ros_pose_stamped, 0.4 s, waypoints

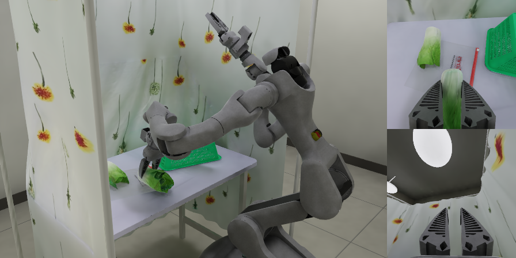R 438 -175 741, 71 11 70, 16 -99 0, 40. L 499 241 70, 40 -8 -91, -22 -98 -1, 60. Camera -590 1395 857, 55 -76 -34, -81 -58 0
right_pose: {position: {x: 0.4383, y: -0.1751, z: 0.7414}, orientation: {x: -0.389, y: -0.030, z: -0.918, w: 0.072}}
right_gripper: {position: 0.0402}
left_pose: {position: {x: 0.4986, y: 0.2412, z: 0.0700}, orientation: {x: 0.972, y: -0.107, z: 0.207, w: 0.019}}
left_gripper: {position: 0.0598}

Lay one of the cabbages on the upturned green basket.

right_pose: {position: {x: 0.4383, y: -0.1749, z: 0.7414}, orientation: {x: -0.389, y: -0.030, z: -0.918, w: 0.071}}
left_pose: {position: {x: 0.5257, y: 0.1093, z: 0.1679}, orientation: {x: 0.955, y: -0.154, z: 0.250, w: 0.038}}
left_gripper: {position: 0.0547}
